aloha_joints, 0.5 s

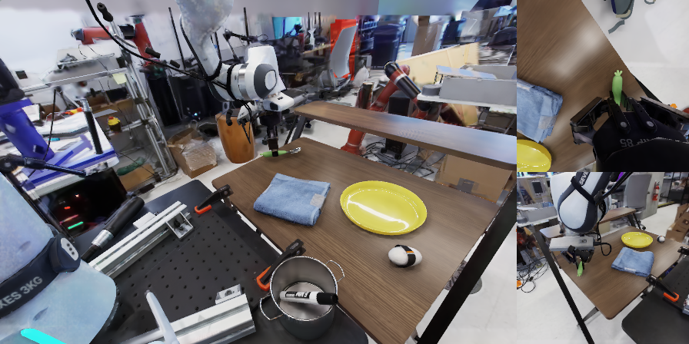R joints 19 50 5 -96 -9 147 68, 609 264 28, 0 -1 -100, 62 79 0, 20. Camera 174 -333 419, 43 73 -53, 80 -58 -15
[0.330, 0.865, 0.081, -1.683, -0.162, 2.557, 1.182, 0.23]

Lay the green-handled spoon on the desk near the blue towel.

[0.310, 0.741, 0.105, -1.749, -0.145, 2.499, 1.167, 0.00]
